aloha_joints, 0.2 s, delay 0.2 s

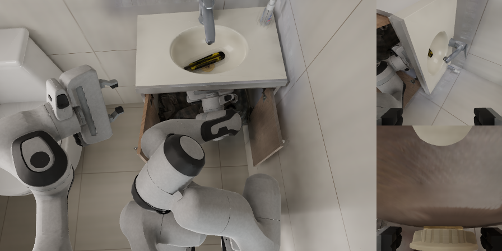R joints 79 50 -56 -143 -142 86 -103, 564 -30 349, 87 14 47, 15 -99 1, 76. L joints -11 -63 41 -147 -32 111 13, 311 238 640, 51 -79 -34, 52 -3 85, 66. Camera 29 56 1199, 33 0 -94, -5 -100 -2
[-0.190, -1.105, 0.721, -2.565, -0.566, 1.941, 0.221, 0.85, 1.385, 0.867, -0.972, -2.500, -2.485, 1.498, -1.803, 0.98]

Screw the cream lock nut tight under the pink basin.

[-0.190, -1.105, 0.721, -2.565, -0.566, 1.941, 0.221, 0.89, 1.390, 0.777, -0.905, -2.412, -2.169, 1.670, -2.154, 0.98]
